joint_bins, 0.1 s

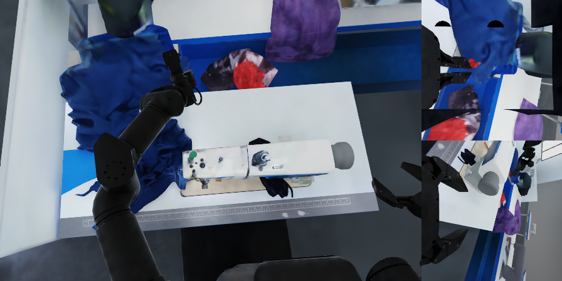R joints 42 -8 -63 -140 -13 38 68, 268 -462 156, 76 28 -59, 37 -93 4, 108. L joints 99 153 79 -57 129 17 46, 706 194 48, 54 13 -83, 27 -96 3, 10. Camera 240 121 948, 21 -3 -98, -8 -100 1

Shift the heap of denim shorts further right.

128 128 128 128 128 128 128 255 129 129 128 129 128 124 132 86
